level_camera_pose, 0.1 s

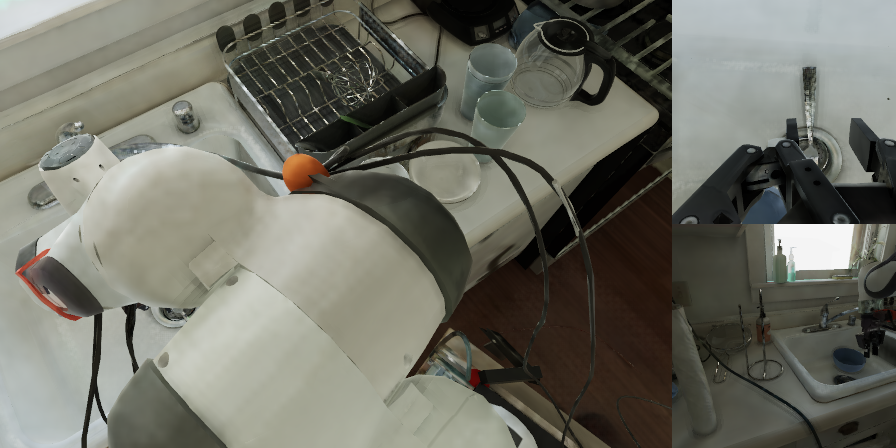R -266 806 271, 14 97 -19, -79 -1 -62, 39. Camera 816, 0 89 46, 100 0 0
R434701318514597481421499438039

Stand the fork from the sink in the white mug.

R431713318514597481419500441040
